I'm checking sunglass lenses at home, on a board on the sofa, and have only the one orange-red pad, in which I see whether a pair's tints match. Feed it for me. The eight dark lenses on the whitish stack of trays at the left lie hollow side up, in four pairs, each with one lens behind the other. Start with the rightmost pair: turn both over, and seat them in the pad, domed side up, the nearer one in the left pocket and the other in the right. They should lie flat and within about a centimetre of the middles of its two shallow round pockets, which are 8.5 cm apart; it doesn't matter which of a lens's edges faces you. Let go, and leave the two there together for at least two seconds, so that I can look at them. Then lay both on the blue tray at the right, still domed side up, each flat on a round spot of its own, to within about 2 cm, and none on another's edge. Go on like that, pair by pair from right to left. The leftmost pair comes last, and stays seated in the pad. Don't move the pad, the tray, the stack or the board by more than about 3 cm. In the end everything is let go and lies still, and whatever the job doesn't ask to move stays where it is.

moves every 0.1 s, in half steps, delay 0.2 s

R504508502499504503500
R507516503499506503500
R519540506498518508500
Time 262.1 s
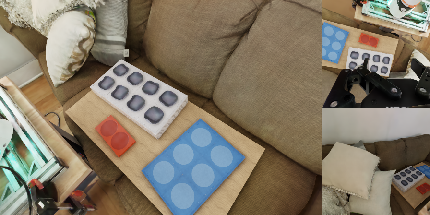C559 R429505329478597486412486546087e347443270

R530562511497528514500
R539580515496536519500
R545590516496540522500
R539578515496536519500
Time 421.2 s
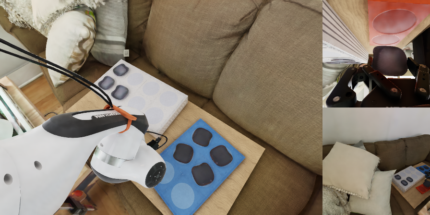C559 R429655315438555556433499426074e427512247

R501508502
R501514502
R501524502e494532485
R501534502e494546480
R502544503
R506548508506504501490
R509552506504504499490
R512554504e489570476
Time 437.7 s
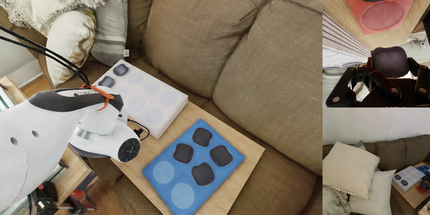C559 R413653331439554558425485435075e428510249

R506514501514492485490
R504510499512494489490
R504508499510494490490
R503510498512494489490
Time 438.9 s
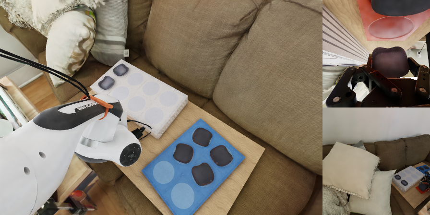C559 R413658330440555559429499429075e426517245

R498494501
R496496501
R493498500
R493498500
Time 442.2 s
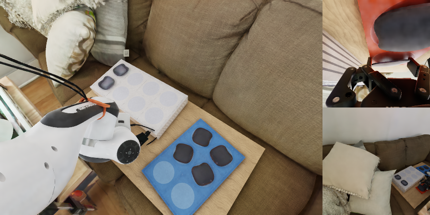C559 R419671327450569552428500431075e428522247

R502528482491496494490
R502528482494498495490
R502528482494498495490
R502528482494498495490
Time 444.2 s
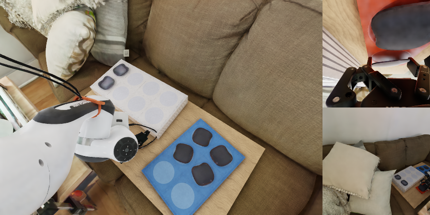C559 R419670325451572549429499430075e428519248

R499504503
R501504502
hold
hold
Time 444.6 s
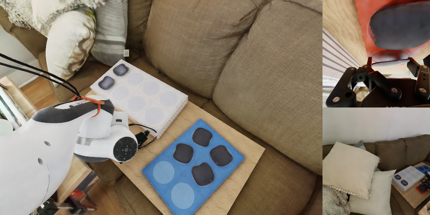C559 R419670325451572549429499430075e428519248

hold
hold
hold
R503500498500502500514
R502498496500502500513
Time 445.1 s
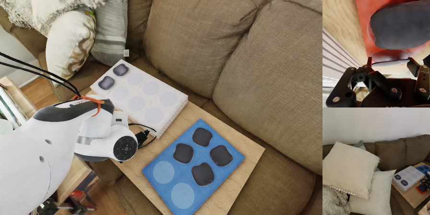C559 R419670325451572549429499429075e429519248

R501488497500502500512
R501480497501502502507
R500474500499502498500
R497466502497500495500
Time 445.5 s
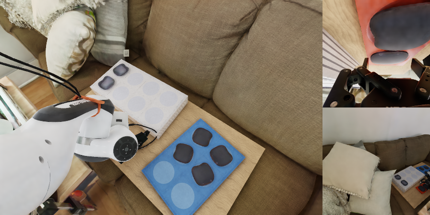C559 R420670324451572548429499430087e429518248

R493460505489502488500
R492454506481502484500
R489456505474500476500
R484462501466498472500
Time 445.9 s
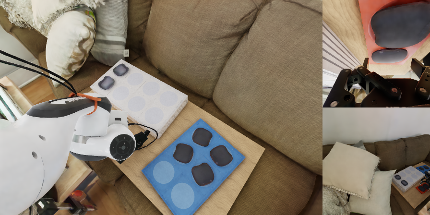C559 R421668324456577547427500431087e430514252

R482472495461498468500
R482478495459498468500
R484482494457500466500
R487484492459502465500
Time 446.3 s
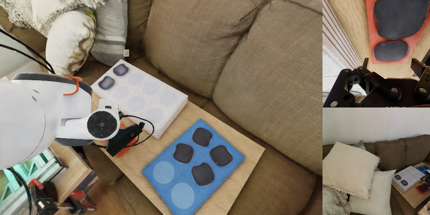C559 R420665325471591531427500432087e434504272

R490486490459502465500
R492486488460504467500
R494488487464504472500
R495490486469504475500
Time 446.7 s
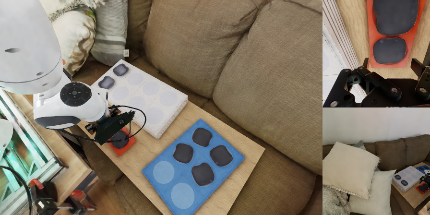C559 R420665326487598514426500432087e435500298

R497492485478504481500
R498494479484504487500
R499494477490504492500
R497496475493504497500
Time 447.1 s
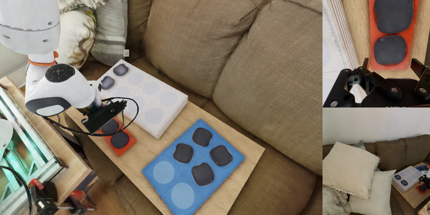C559 R419664327500600501426500432087e429499321

R497498475494504499500
R495498479496504501500e498498504
R495498482
R492498488
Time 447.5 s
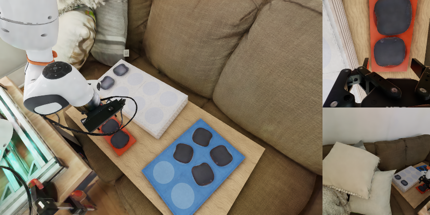C559 R420664325501600499426500433087e428499324

R494498495
R494498499
hold
hold
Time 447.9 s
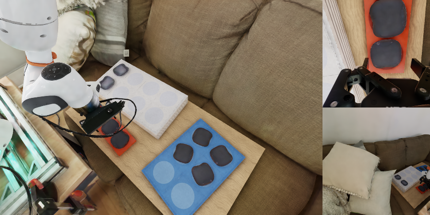C559 R419663324500600498425499434087e428499324

hold
hold
hold
hold
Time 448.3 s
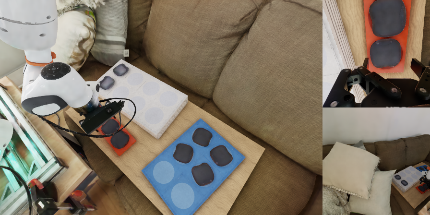C559 R419663324501600498425499434087e427499325

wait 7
R506514501500496500500
R510526500500490500500
R510540500500484500500
R508552502499480503500
R505564504499478503500
R502572503499476503500
R502560503499480503500
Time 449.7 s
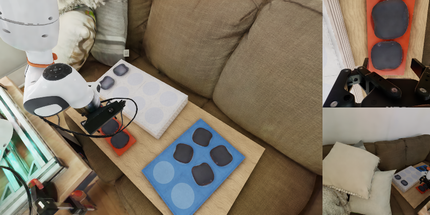C559 R420666324501600498430499429087e428502326

R499548503499486503500
R502536503501490502500
R502528503501492502500
R502524503501494502500
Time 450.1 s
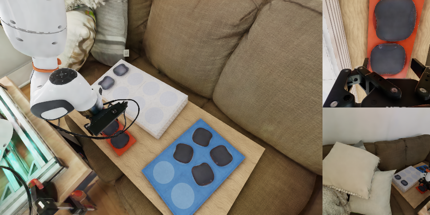C559 R420670324501600497433498426087e428506327

R502522503501494502500
R501520502
R498516501
R498510501
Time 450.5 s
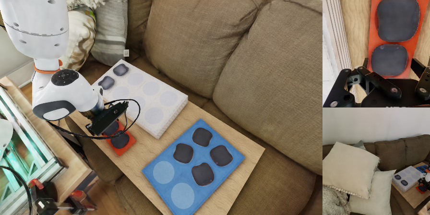C559 R420672324501600497435498424087e428508328

R498504501
R500498500501500502479
R500494500501500502479
R500492500500500500475
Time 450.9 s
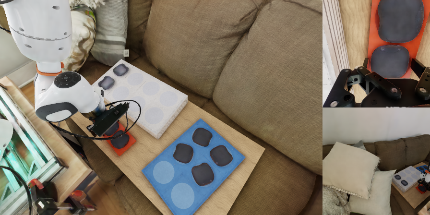C559 R420674324500600497435498424084e428509328

R495494493499502503483
R495488493499502503460
R494480495499502503460
R497460492499502503460
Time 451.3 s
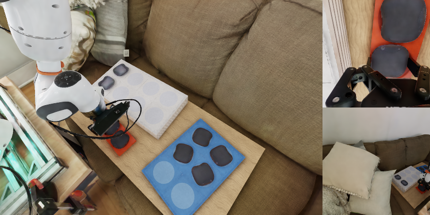C559 R421673325501600498436499423076e428508328

R499442488
R520430472500506500490
R536422456500508500490
R554434441501510502490
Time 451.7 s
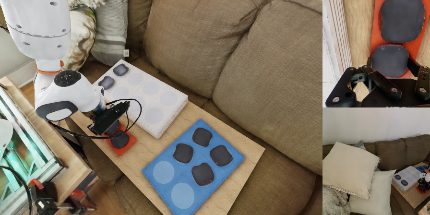C559 R423670323501600498435499424076e429505325

R562448431499512503490
R565460429502514503490e516446417
R544470451501510502490
R546478454501512502490
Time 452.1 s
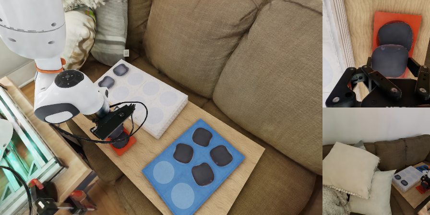C559 R431665315501600497432499427076e430499318

R551484458501514502490
R562486455501516502490
R553486464503514501490
R558486458503514501490
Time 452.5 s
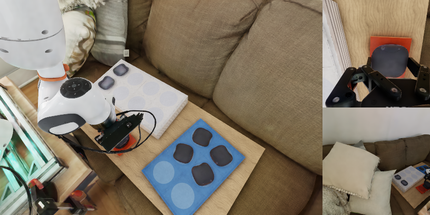C559 R440664306500600497429498430076e433497308

R559486455503514501490
R567486449503514501490
R556486462502512499490
R558486458502510499490
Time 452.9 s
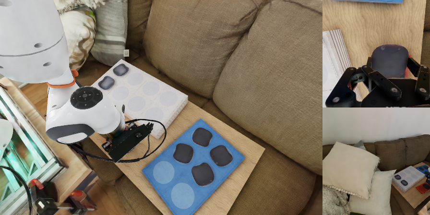C559 R448664299500600497425498434076e434496301

R561486458501510502490
R567486452501512502490
R557486463503510501490
R559486462504510499490
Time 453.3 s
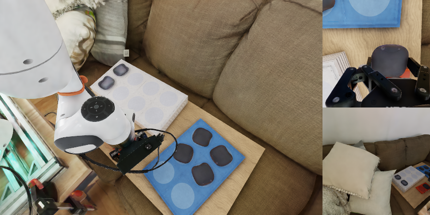C559 R458664289500600496421498439076e435496292

R560488464504510499490
R568490461504512499490
R554490475504510499490
R557492473504510499490
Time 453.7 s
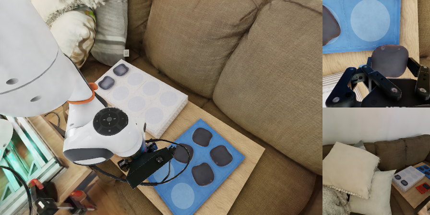C559 R467664281500600496418498442076e435496285

R558494472506510501490
R567498464506512501490
R558500472504510499490
R562502467504510499490
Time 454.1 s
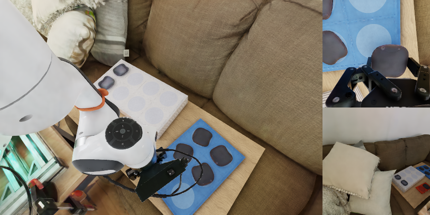C559 R474663275499600496416497446076e435496280

R563506469504510499490
R573508465506512498490
R561508475506510498490
R565512470506512498490
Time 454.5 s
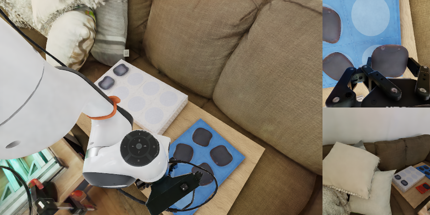C559 R484662265500600496413497450076e434497274

R566514469506512498490
R572514470506512498490
R558514482506510498490
R551520489506510498490
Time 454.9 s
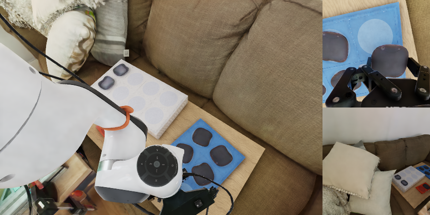C559 R491662258500600495412497453076e434500270

R544528497507510500490
R540530502507508500490
R536528507509508499490
R528528512508506497490
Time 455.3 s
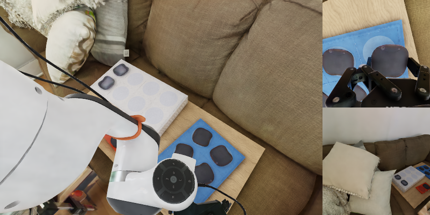C559 R496664253499600495410497456076e435504268

R521528517508506497490
R516528520508506497490
R515528521509506499490
R515522521508506497490
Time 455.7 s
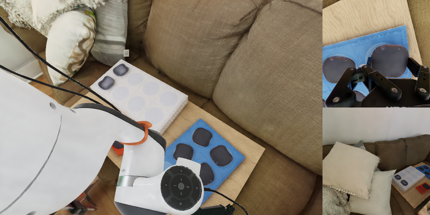C559 R498668252499600495410497457076e435509267

R515520521508504497490
R514518520508504497490
R515514521508504497490
R512512521508506497490
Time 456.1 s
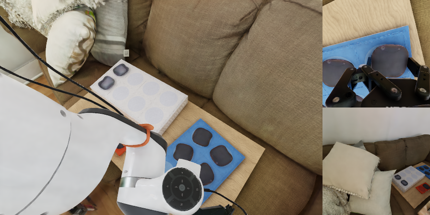C559 R498670252499600495410497457076e436511267

R513508523508506497490
R513506523508506497490
R513504523506504498490
R511504524506504498490
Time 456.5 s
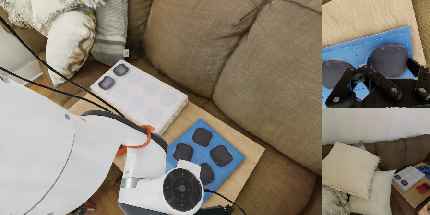C559 R499671252499600495410497457076e436513266

R508504519506504498490
R505502511
R502502503
hold
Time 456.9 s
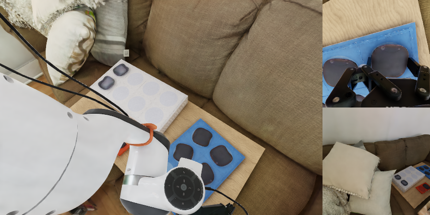C559 R500672255500600498409499459076e436513266

hold
hold
hold
hold
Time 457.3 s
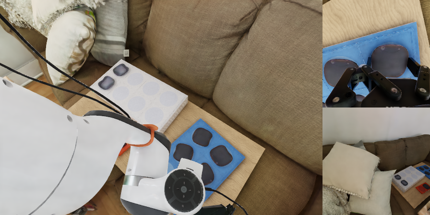C559 R500672254500600498409500459076e436514266

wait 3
R499498498500500500514
R499496496500500500512
R499490496500500500512
R501482497500500500506
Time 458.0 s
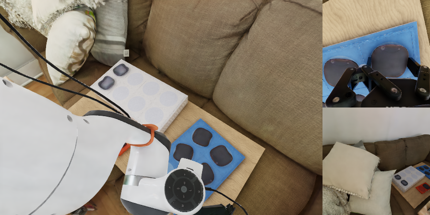C559 R500672254500600499409500459084e436513266

R501474497
R499466498
R484452509498496501500
R468442520499494503500
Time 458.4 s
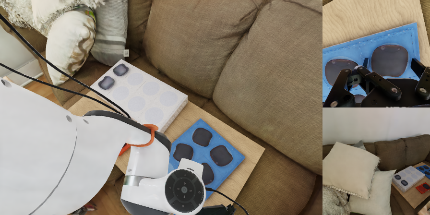C559 R501671254501600498409500459087e436512266

R441444541499490503500
R419450555499488503500
R419456555498486501500
R411466558497486499500
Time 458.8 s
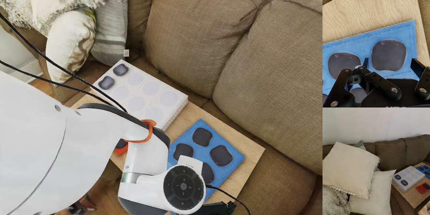C559 R497667259499600499411499455087e435507268

R409470558496484498500
R405474556496482498500
R426474536496486498500
R424474535496486498500
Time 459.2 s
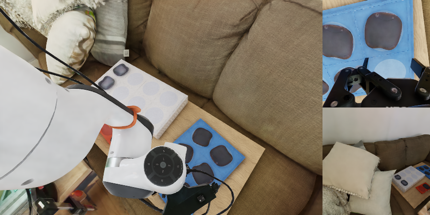C559 R486666269499600500414499449087e435502271

R424472535495486496500
R416472543495484496500
R427472535496486498500
R426472541496486498500
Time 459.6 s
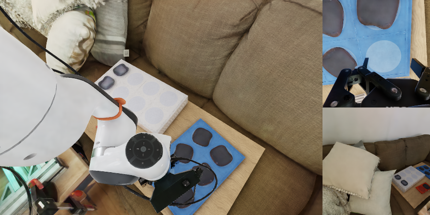C559 R477666276499600500417499444087e435500275

R425472542495486496500
R418472546495484496500
R433472534496488498500
R431472537496488498500
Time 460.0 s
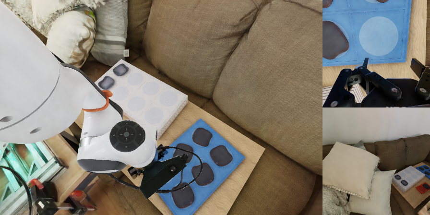C559 R467667283499600500422499438087e436498281

R429470539498490497500
R421470544497488495500
R436470534497492495500
R433472536498492497500
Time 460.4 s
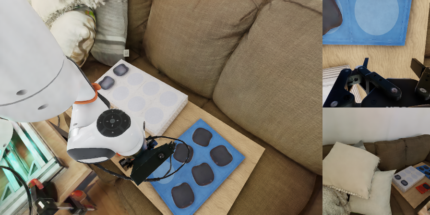C559 R458667290499600499427499432087e436498288

R432472539498492497500
R425472546498490497500
R437472536498492497500
R436474537497492495500
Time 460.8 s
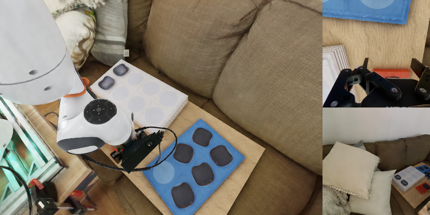C559 R449667298498600499431498427087e435498296

R440478533497494495500
R443480530498496494500
R448484526499496496500
R463486513
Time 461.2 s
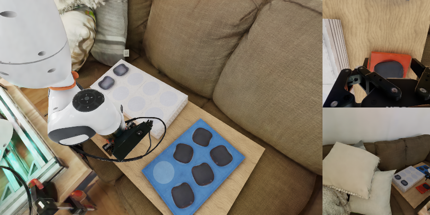C559 R441666304498600499436498423087e434498303

R470490506e491502540
R476494504498502494500e492504537
R475496505
R474496508499500496500
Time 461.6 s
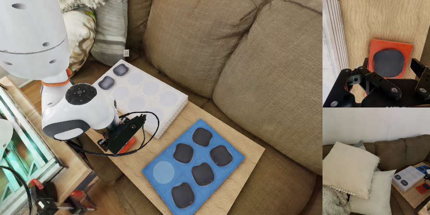C559 R437667307499600499437498422087e434499308

R476496507
R483492504
R487494502
R488498501499502496500
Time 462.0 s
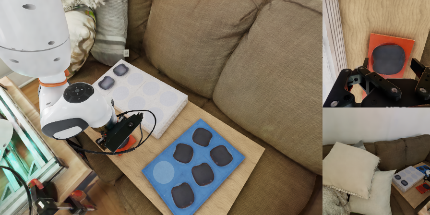C559 R435668308498600498439498421087e433501311

R490498500
R492498498501504494500
R496496498501504494500
R499494496501504494500
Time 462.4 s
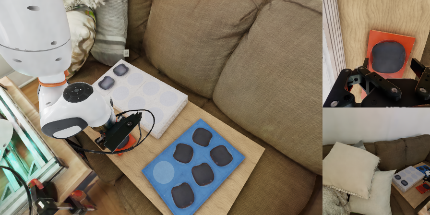C559 R434669309498600498440497420087e433502312

R501492497501504494500
R502490496501504494500
R502490496501504494500
R499492496
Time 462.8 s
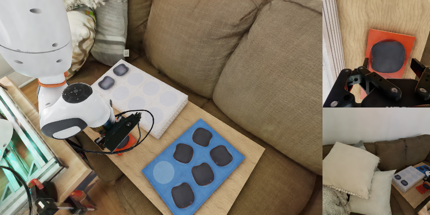C559 R434669309499600499439498420087e433502312

R495492496
R493494497
R493494500
R496496501
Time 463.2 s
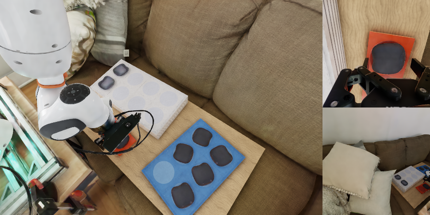C559 R434668308501600499438499422087e433502313

hold
hold
hold
hold
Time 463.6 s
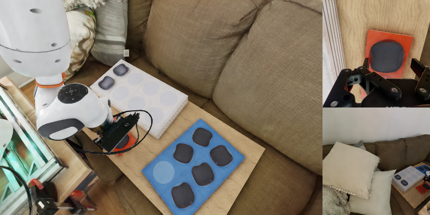C559 R433668308501600498438499422087e433502313

hold
hold
hold
hold
hold
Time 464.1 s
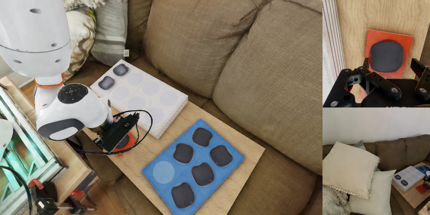C559 R433668308501600499438500421087e433503313

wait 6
R500510500
R503522501
R501532502498500501500
R501544502
R501542502
R502538503
R502532503
R505526504
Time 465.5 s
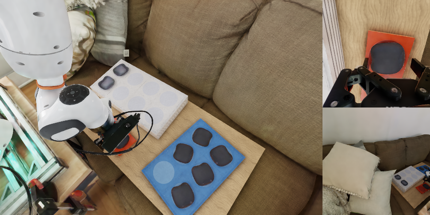C559 R433670308501600499438499421087e434504313

R503524505
R502524503
R501522504
R499516503
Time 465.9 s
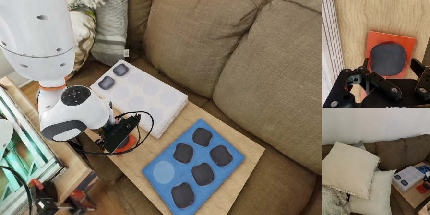C559 R434671308501600499438499421087e434506313

R499510503
R499502503
R499498503498502501479
R501494502498502501479
